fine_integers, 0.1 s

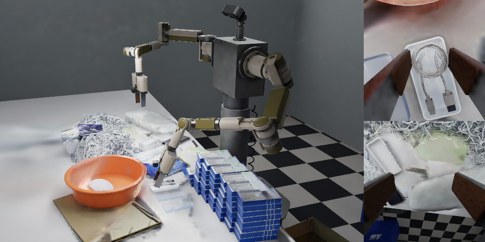R 440 -368 214, 0 1 -100, 14 -99 -1, 78. L 533 279 37, 38 -9 -92, -24 -97 -1, 50. Camera 948 1738 883, -32 -88 -34, -94 34 0
43994,-36782,21384,-31267,-2227,48,7769,53270,27866,3746,30173,-3728,6183,4982

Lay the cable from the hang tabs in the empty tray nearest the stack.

44020,-36778,21363,-31267,-2245,50,7780,53260,27874,3517,30153,-3661,6245,4559
